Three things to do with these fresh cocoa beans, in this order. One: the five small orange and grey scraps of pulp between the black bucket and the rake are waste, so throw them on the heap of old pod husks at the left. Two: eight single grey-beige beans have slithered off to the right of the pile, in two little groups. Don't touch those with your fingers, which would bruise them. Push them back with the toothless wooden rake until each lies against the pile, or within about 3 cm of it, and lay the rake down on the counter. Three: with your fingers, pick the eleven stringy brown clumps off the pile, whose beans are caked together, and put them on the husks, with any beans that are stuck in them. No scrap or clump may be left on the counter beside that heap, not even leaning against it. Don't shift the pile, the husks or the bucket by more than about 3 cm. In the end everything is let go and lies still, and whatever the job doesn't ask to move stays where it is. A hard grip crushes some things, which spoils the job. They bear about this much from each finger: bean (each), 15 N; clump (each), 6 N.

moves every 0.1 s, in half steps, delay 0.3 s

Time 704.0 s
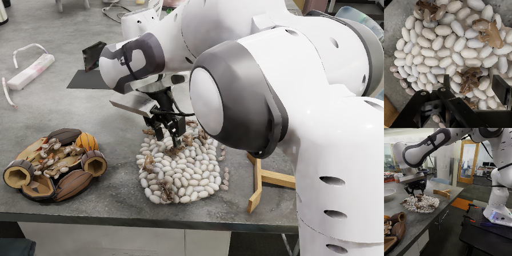C540 R484658418517598486424522562061e524548328

R489490499
R494492499
R496494498
hold
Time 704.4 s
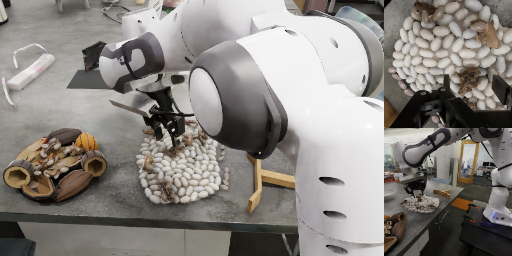C540 R483658418516598487425520563061e524548327

hold
hold
hold
hold
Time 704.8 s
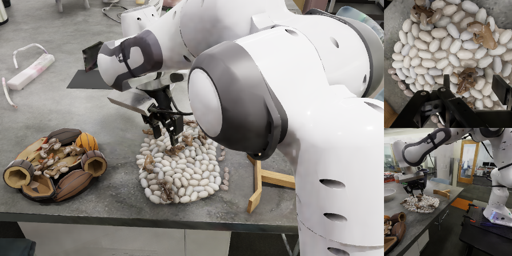C540 R482657418515598487425519563061e524548327

hold
hold
R503514499500500500492
R504528497500500500492
R507546494500500500494
